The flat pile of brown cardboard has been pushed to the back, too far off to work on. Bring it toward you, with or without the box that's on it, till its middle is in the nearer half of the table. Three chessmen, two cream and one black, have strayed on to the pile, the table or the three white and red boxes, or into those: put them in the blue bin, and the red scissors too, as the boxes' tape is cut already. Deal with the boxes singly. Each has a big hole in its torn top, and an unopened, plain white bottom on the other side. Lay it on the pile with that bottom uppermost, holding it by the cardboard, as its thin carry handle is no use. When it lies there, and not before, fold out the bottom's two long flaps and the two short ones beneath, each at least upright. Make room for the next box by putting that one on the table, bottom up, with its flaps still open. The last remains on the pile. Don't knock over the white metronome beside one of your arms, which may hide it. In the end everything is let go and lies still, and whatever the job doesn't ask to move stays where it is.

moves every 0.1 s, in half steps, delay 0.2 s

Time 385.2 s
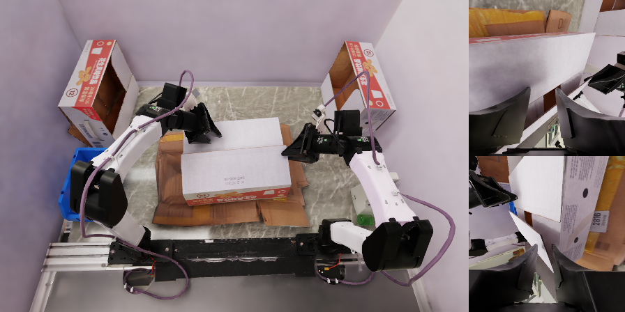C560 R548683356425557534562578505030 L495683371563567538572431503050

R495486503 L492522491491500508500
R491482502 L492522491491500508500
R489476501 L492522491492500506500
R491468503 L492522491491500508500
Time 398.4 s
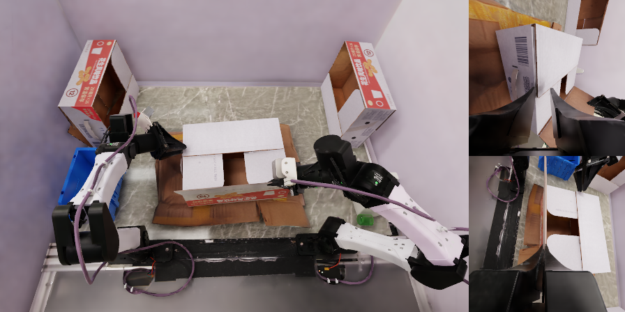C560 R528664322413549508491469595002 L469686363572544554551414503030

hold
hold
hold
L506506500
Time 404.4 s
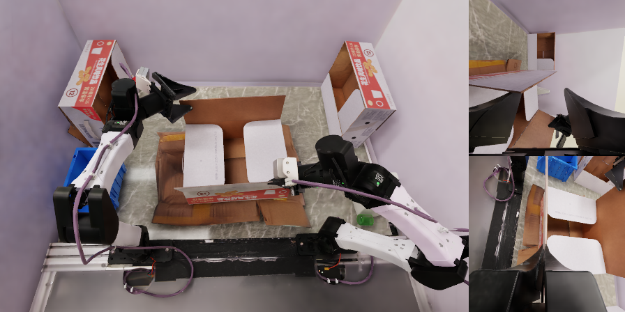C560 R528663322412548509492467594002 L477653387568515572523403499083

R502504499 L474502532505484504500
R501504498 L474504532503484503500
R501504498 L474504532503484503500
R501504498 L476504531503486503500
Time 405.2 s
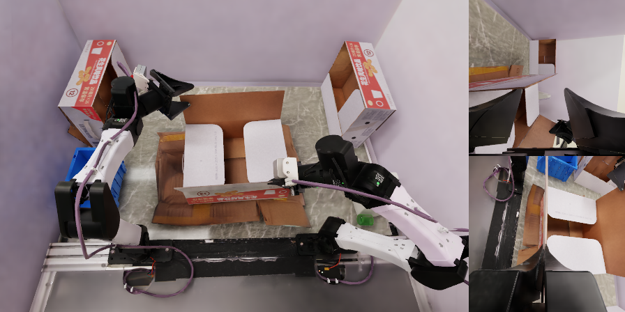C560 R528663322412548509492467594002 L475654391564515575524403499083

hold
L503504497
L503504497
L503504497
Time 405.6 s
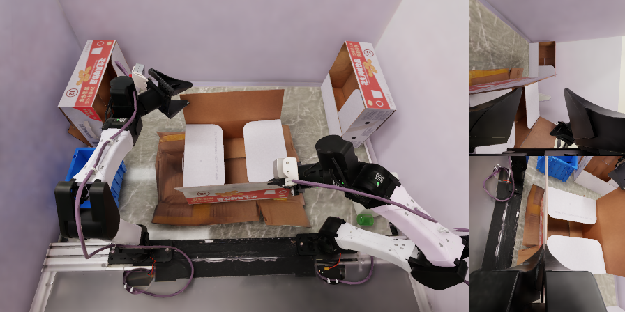C560 R528663322412548509492467594002 L474653392563514576524403498083

L501504498
L501504498
L501504498
L501504498
L501504498
L491480468
L479456436499500504500
L489462430499498518500
L508474429500498535500
L528500448499500548500
L537532465494496555500
L536550471491494560500
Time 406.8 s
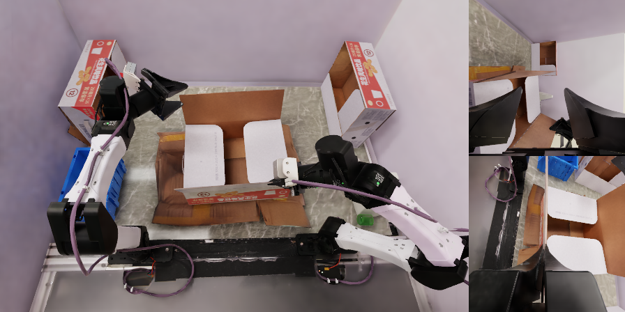C560 R528663322413548508492468594002 L472647385560517578532405495083

L529550471494490563500
L523542471498488564500
L518540474500488565500
L516540475500486565500
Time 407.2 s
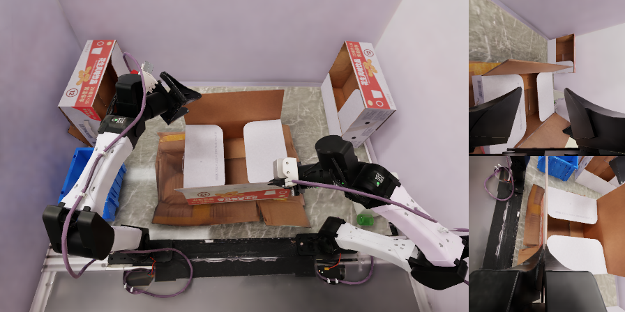C560 R528663322413548508492468594002 L480653381554533578556417497083

L513536477500486565500
L512538481500484565500
L509542482497484566500
L508542481497484566500
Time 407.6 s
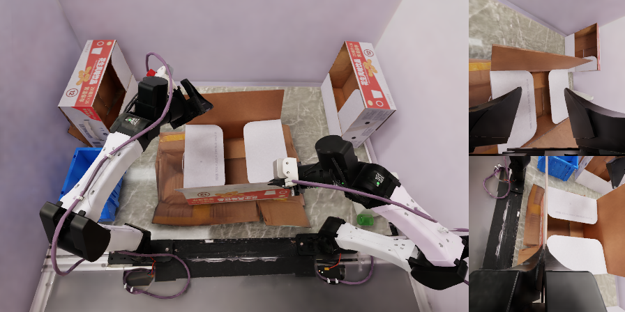C560 R528663322413548508492468594002 L486657377541545579577436496083

L506538481499484566500
L504536480502484565500
L502532478502484565500
L502530480504482566500
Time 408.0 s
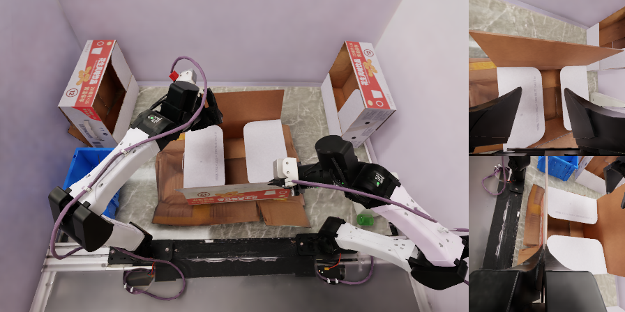C560 R528663322413548508491468594002 L492664375525554580592461498083

L502526480504482566500
L500526477505482566500
L497524476505484568500
L495522476505484568500
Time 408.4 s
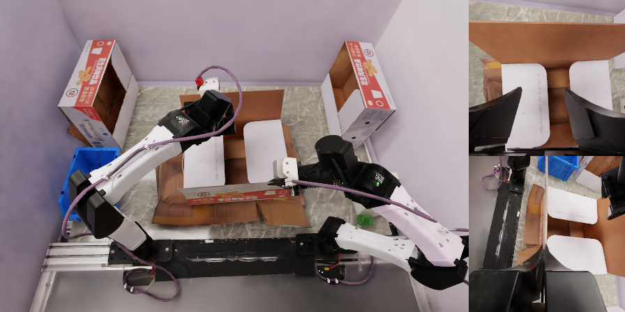C560 R528663322413548508491468594002 L497669373507558581599488500083

L495518476505484568500
L495518474505484568500
L496516470507484567500
L486524471507484561500
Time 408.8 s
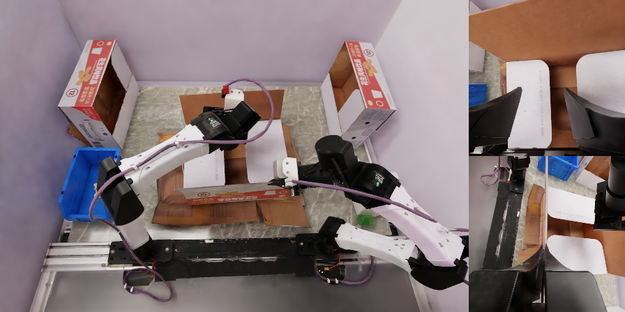C560 R528663322413548508491468594002 L502675371488556582598517502083

L474530474507486554500
L456544481505488541500
L447554489504490528500
L443564489505492520500
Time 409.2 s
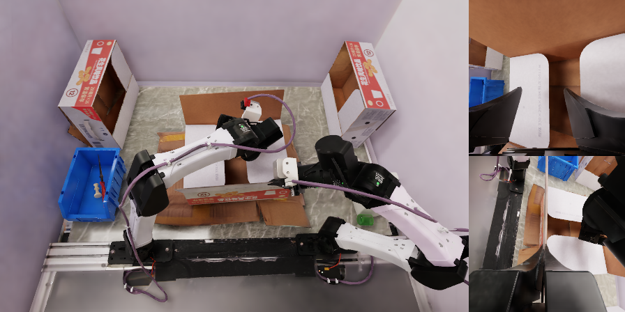C560 R528663322413548508491468594002 L504682368472552581591541506083

L444566492504494514500
L434526497508494507500
L423490500513494500500
L423440494512496495500
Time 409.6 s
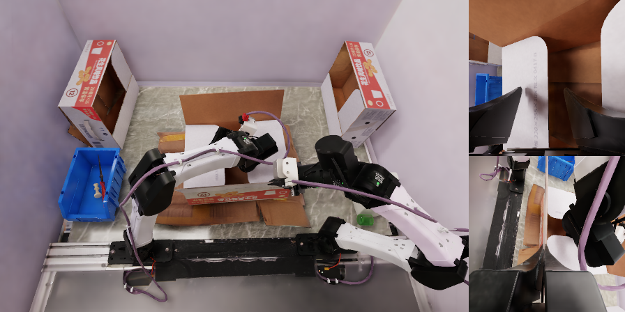C560 R528663322413548508491468594002 L498696366464551578585552505083

L427412487509496497500
L439386480508498494482
L437380473504500493482
L419384470503500482464
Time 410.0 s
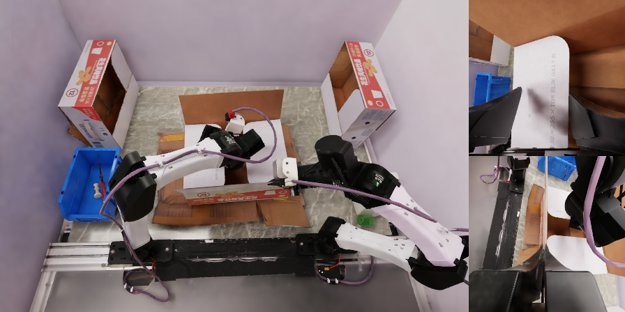C560 R528663322413548508491468594002 L490691367466550580588546509081

L404394465502500473476
L403418463504502464483
L413450462503504461500
L446488472499506475500
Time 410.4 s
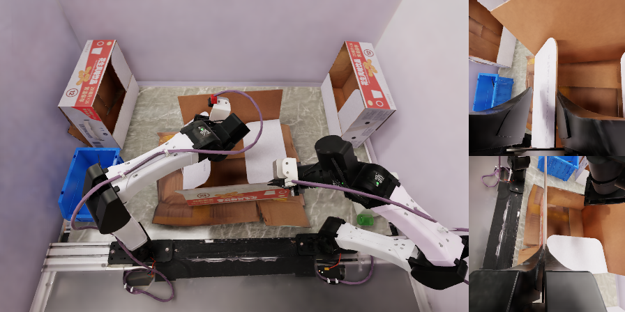C560 R528664321413548508491468594002 L482673365474550582594531511044

L464502479502508473477
L475508484502508471477
L473512484504506474484
L473498486507506469500
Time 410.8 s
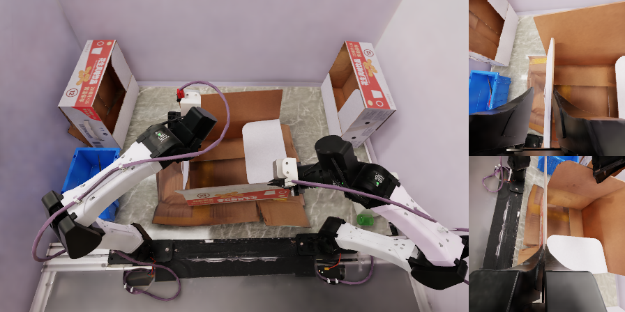C560 R528664321413548508491468594002 L473666362484551584598514511029

L481498488509506469500
L483506489508506471500
L488508490507504477500
L493508489511504478480
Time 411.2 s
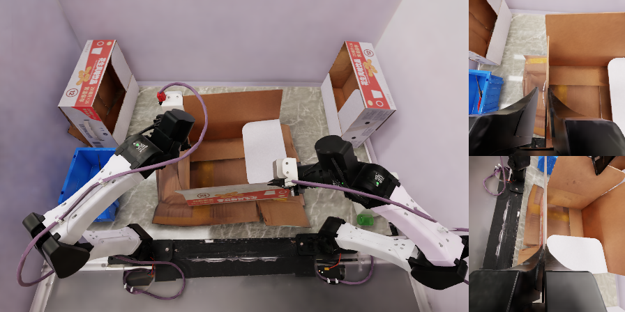C560 R528664321413548508491468594002 L468665360492549587599498510021

L492508491513502479480
L486510490515502477488
L482510491513500483500
L487508494510498488500
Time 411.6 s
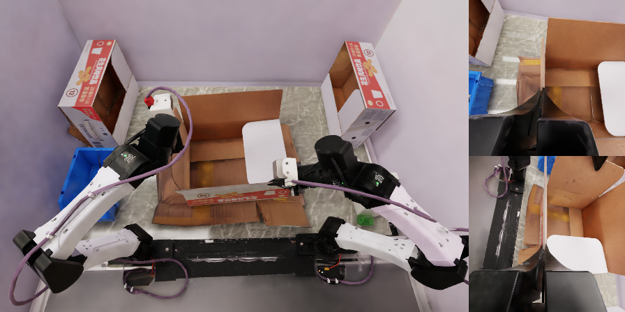C560 R528664321413548508491468594002 L467665359500544590599485507002

L494508498506498495500
L496508499
L496506499
L496506499
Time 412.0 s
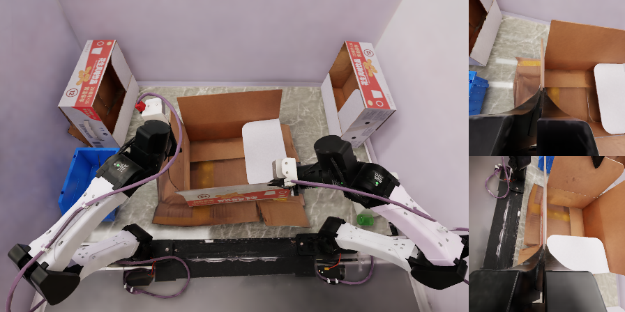C560 R528664321413549508491469595002 L465665358503541591598479506002

L496506499
L498506499
L498504499
L498504499
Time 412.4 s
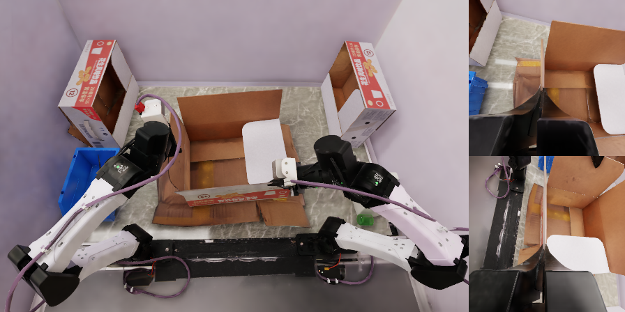C560 R528664321413549508491469595002 L465666358503539592597478506002

L498504499
L498504499
L498504499
L498504499
hold
L498504499
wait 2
R499498502501500502529
R499498502501500502529
R500498500500500500526
R501504496
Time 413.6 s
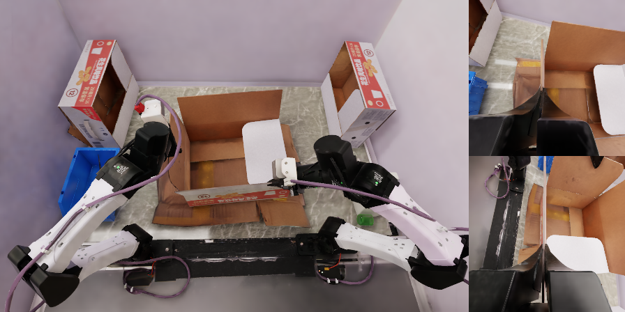C560 R528664322413548508491468594016 L465666359503539592597478506002

R504508495
R504506495
R505506497
R478468481
R454430464
R446412472499508498540
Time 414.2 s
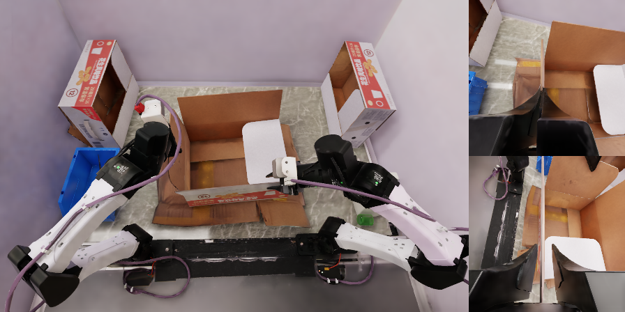C560 R528663322412547509492467594030 L465666359503539592597478506002

R450428500497524495540
R475476543497548489540
R491496564498560487515
R499508575500564487511
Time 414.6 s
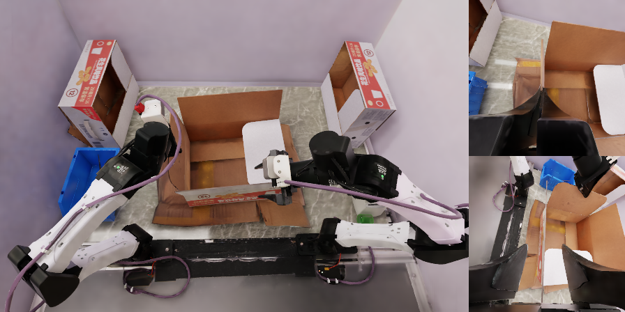C560 R518649317412546508491465593070 L465666359503539592597478506002

R505502581503566490500
R503502580504566493500
R500506579505564491500
R500512577505564491500
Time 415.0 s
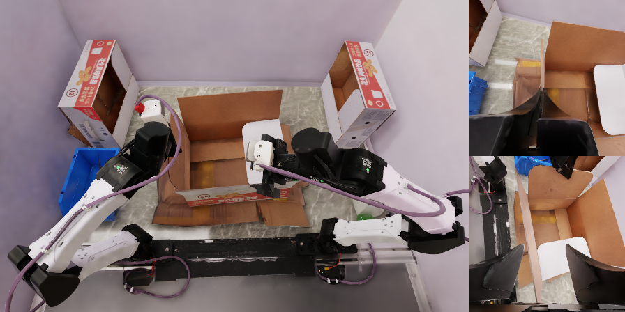C560 R517650327421552531514465593083 L465666359503539592597478507002

R500514577506564493500
R503518574508564494500
R504516572510564495500
R502514570511564497500
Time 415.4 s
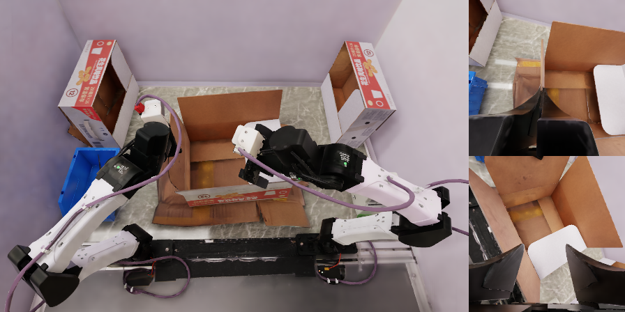C560 R516654338436556553536461585083 L465666359503539592597478507002

R501514569511564497500
R501518567513564500500
R502518565513564500500
R506522564515566498500
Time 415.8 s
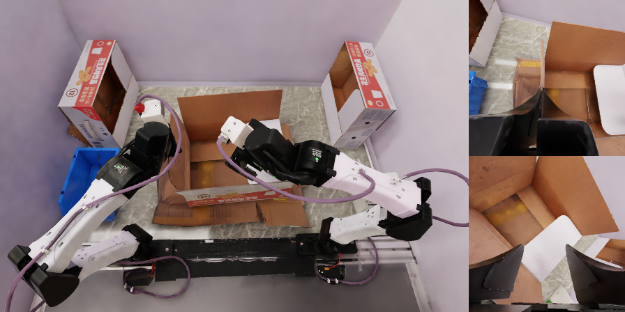C560 R516659348457558569554455571083 L465666359503539592597478507002

R508522565515566498500
R513526562516566496500
R519532562514568494500
R524532561515568492500
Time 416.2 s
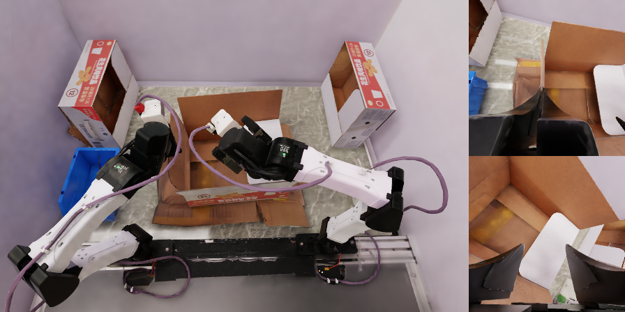C560 R514665356478555580569451553083 L465666359503539592597478507002

R525534557515568490500
R530536553516568488500
R533536549517566486500
R547546537513552485500
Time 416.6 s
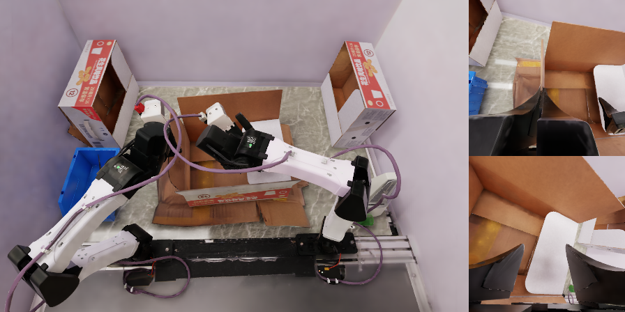C560 R513672365504553585579447530083 L465666359503539592597478507002

R561554526511538484500
R573562513508524486500
R572566511506516485500
R570550510507510492500
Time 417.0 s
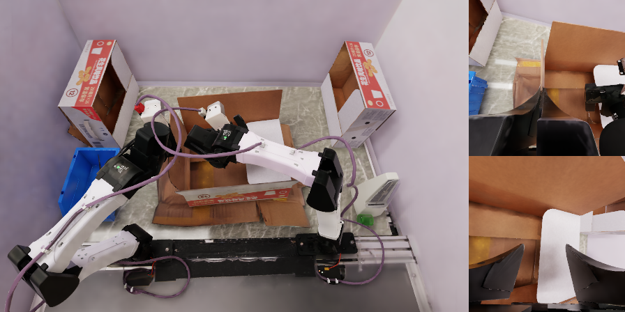C560 R516681370525551582581443510083 L465666359503539592597478507002

R566520515510508501500
R568478516513506506500
R569450514513504506500
R558412507511500505500
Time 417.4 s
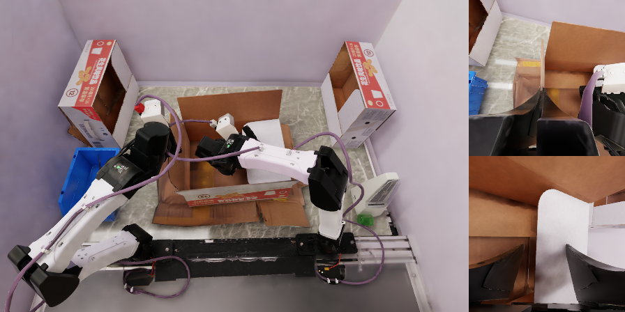C560 R526694371533551580578437508083 L465666359502539592597478507002

R549388502507500504500
R555376497503500509487
R570370498500500515487
R590386493497500524475
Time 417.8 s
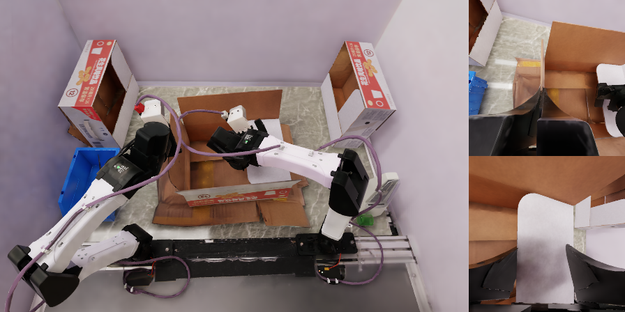C560 R530684372528550582583445505082 L465666359502539592597478507002

R597400489495498532484
R591428489491496539488
R580454490489494543500
R569480493487490544495
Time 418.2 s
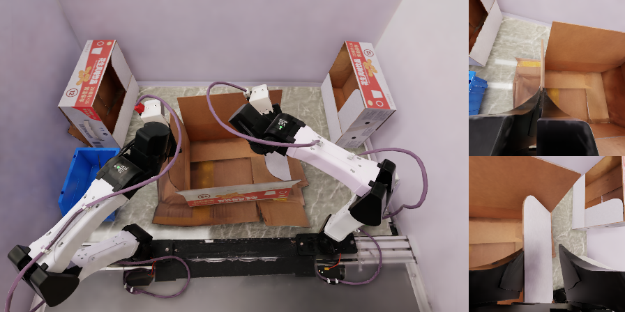C560 R541666373520553582592461502056 L465666359502539592597478507002

R558496494488488547495
R551502496490486549500
R547502497493486552500
R510474488500486544500
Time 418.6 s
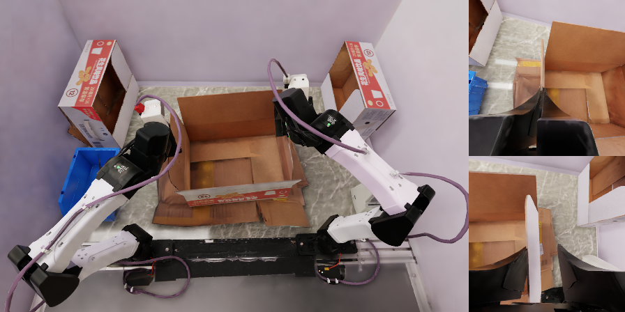C560 R554661373508559580599485502052 L465666359502539592597478507002

R472446481506484535500
R458422450520486523500
R473410421533492516500
R500442402536500511500
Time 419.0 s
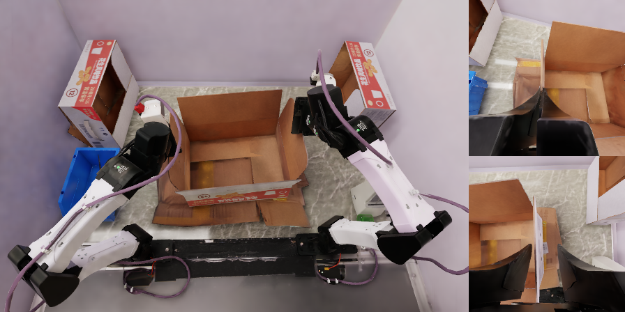C560 R558657372494560580600504505052 L465666359502539592597478507002

R526472399539510507500
R538510415534518504500
R529518452525520501500
R520526487516522501500
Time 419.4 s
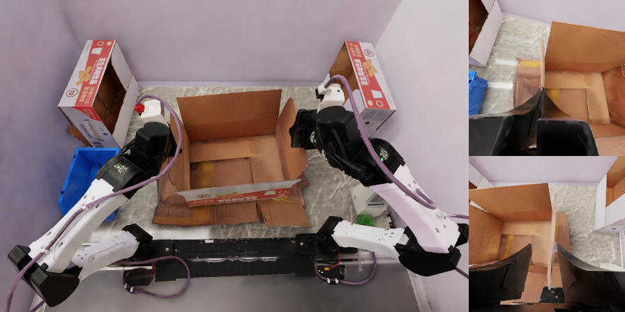C560 R554648356481544588598510516052 L465666358502539592597478507002

R516534511510522501500
R511546514506518500500
R505532510506512502500
R504520507505510504500
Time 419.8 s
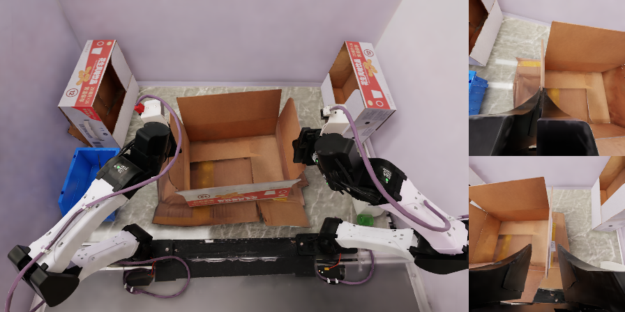C560 R556652351485538591599508513052 L465666358502539592597478507002

R503512505507508506500
R501518504505508504500
R501524504504506501500
R501522504504506501500
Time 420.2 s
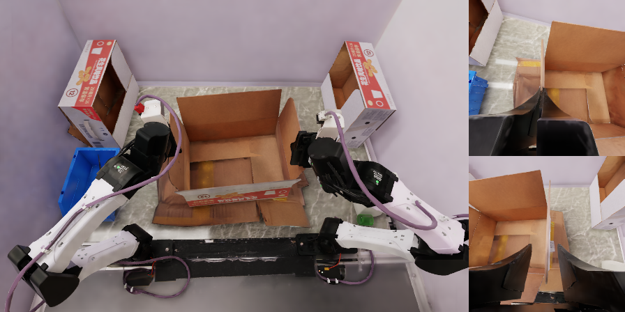C560 R556656352487537592599508510052 L465666358502539592597478507002

R501522504503506503500
R503520503503506503500
R503514503503506503500
R503510503504504501460
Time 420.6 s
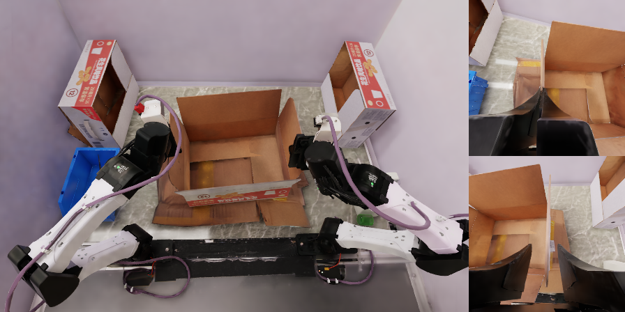C560 R556659352488537592599508510052 L465666358502539592597478507002

R503504503504504501460
R503504503504504501460
R503504503502504499487
R503506503502504499494
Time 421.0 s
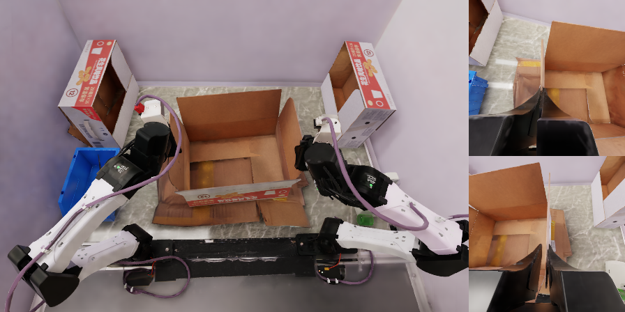C560 R555660352487536592599509510010 L465666358502539592597478507002

R503506503
R503504503
R502504501
hold
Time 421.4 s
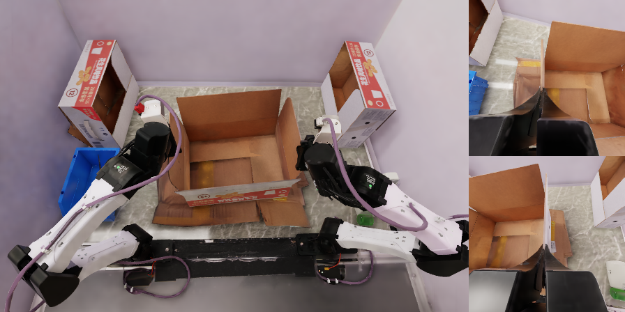C560 R556660352488536593599510509002 L465666358502539592597478507002

hold
hold
hold
R499472504 L498470506
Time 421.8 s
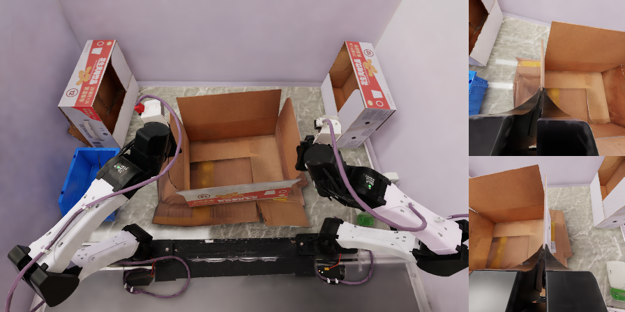C560 R556660352489535593599510508002 L465666358502539592597478507002

R495444509 L495440511
R483434530502502501499 L482426534502502501499
R475434549506502502499 L469418556509502498499
R472448559506502502499 L465422569514504496499
R468452566508500502499 L463420577518504495499
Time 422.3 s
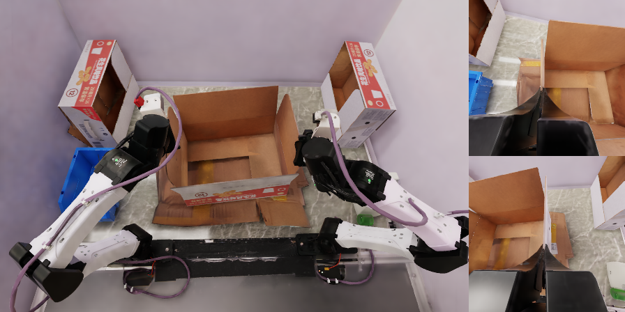C560 R553656354489536593599510508002 L463663361500544590598482508002

R469442570513502504499 L462412587524506495499
R469442576515502505499 L462410595528506496499
R481446557515502505499 L476414574529506494499
R481444559515502505499 L475408576533506495499
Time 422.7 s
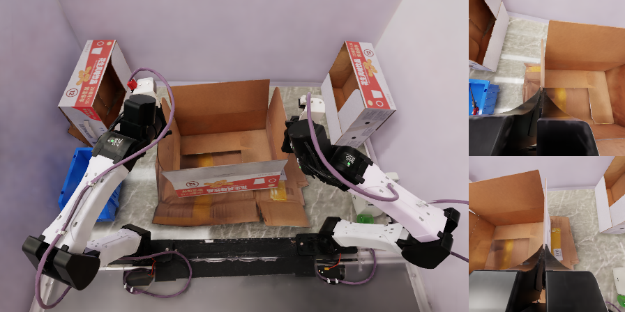C560 R546656364490538592599511507002 L456662370500548587598483509002

R477442564517502505499 L472402581535506496499
R469440578517502505499 L463398597537506496499
R477444564517502505499 L474402582536506498499
R477446564517502505499 L473404584536506498499
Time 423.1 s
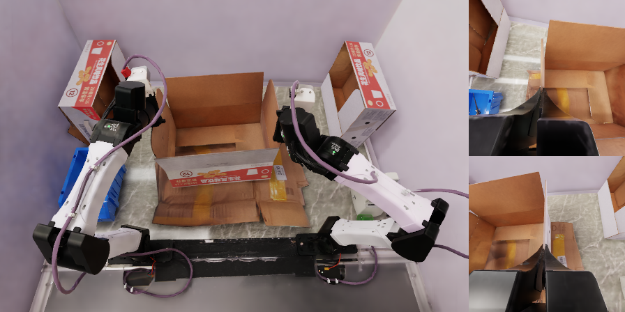C560 R541656372490537593599511506002 L451661379502549587598483508002

R476442566519502506499 L471398585538506497499
R466438580519502508499 L462392601540506497499
R474442567519502508499 L471398583540506497499
R474444567519502508499 L471398585540506499499
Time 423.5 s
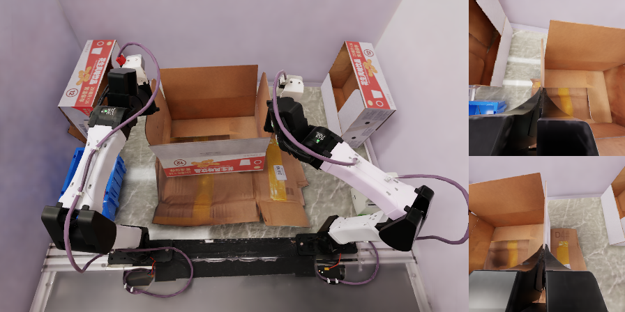C560 R535656380492535593599511505002 L446661389503549587598483506002

R473444569518502509499 L468394587542506500499
R465438583520502510499 L459388603544506500499
R473440569518502509499 L469394585544504500499
R473444569518500509499 L469396585542504500499
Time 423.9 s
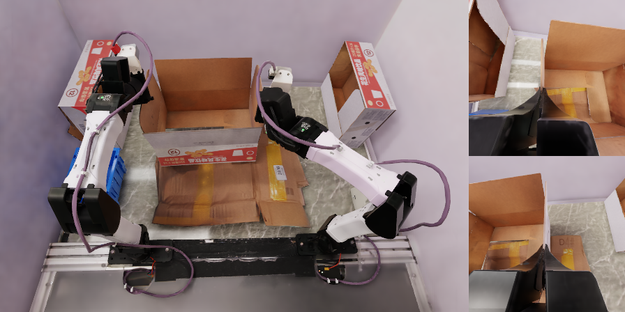C560 R530657389493534594599511504002 L441660399503548588599484505002

R472440573518500509499 L468394587542504500499
R466434588517500511499 L457386604542504498499
R472438573516500511499 L465394583540504499499
R470446573514498510499 L463400583538504499499
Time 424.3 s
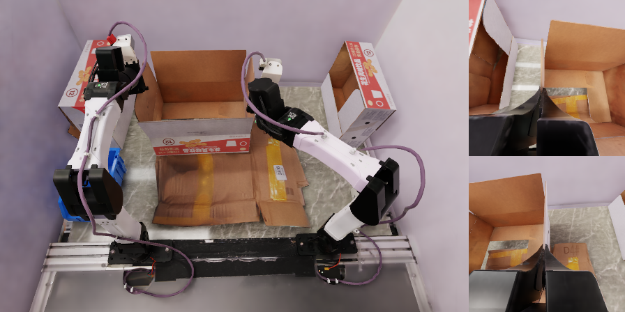C560 R524657399494532594599511503002 L435660409504547588599484504002

R470448574514498510499 L464400581538504499499
R465442583516498511499 L456396591540502499499
R473448571514498510499 L464402579538502499499
R478454560512498508499 L471406569536502498499
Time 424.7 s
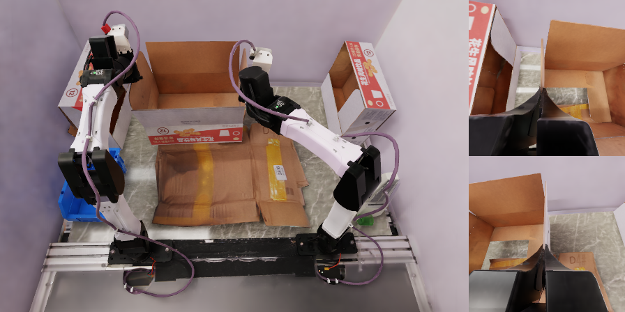C560 R518657409494531595599511503002 L429660420504546589599484503002

R484452554512498508499 L476402560536502498499
R485444552512498510499 L475398555538502499499
R486448546512498510499 L479404550536502498499
R491454539510498509499 L483408545534502498499
